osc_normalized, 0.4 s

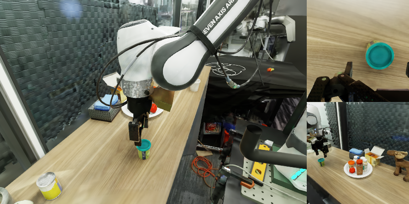R 487 249 86, -3 -1 -100, -31 95 0, 80. Camera 246 588 470, 43 -74 -52, -86 -50 0

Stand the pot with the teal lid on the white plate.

[-0.009, 0.012, -0.005, -0.001, 0.000, 0.005, -0.96]
